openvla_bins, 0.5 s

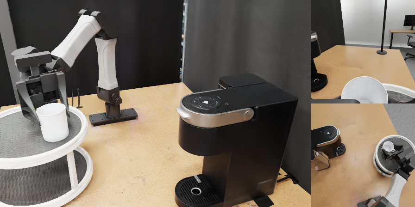R -271 38 738, 58 42 -70, -81 26 -52, 74. Camera 603, 1 -89 -45

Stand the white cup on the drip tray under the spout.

128 128 128 128 128 128 255
